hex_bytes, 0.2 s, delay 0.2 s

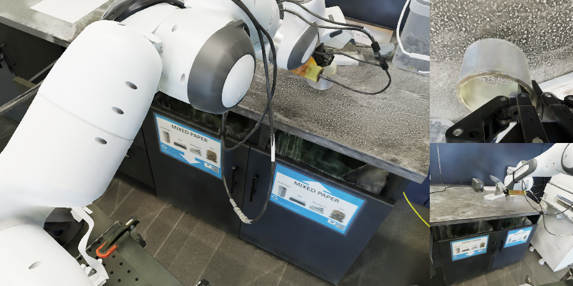R 283 651 850, 31 86 41, -80 0 60, 10. Camera 726, 0 76 65, 100 0 0

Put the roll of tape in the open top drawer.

8107FC72A7FE80C7FDFF2
